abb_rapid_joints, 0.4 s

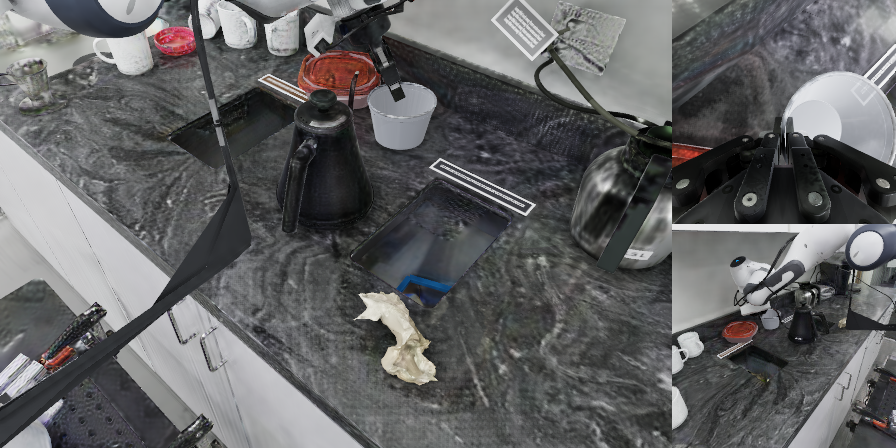R joints 10 52 -2 -67 -30 123 64, 800 32 63, 20 -41 -89, -67 -72 19, 6. Camera 117 -432 557, 52 47 -72, 67 -74 0
MoveAbsJ [10.2,51.7,-1.9,-66.7,-30.1,123.1,63.8], vmax, fine, tool0;
g_MoveTo 6.2;

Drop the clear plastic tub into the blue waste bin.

MoveAbsJ [8.5,49.2,-3.9,-65.0,-27.4,110.5,67.7], vmax, fine, tool0;
g_MoveTo 0.0;
